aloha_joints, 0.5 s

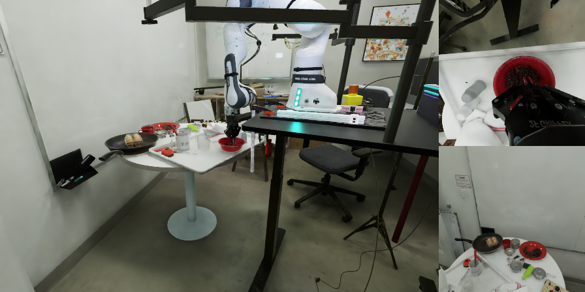R joints -5 61 0 -135 3 194 8, 370 -38 61, -3 -1 -100, 25 97 -2, 4. Camera -173 1008 473, 49 -80 -35, -86 -52 -1
[-0.088, 1.057, -0.001, -2.358, 0.045, 3.377, 0.138, 0.04]

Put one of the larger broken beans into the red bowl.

[-0.093, 1.094, 0.002, -2.311, 0.025, 3.395, 0.119, 0.00]
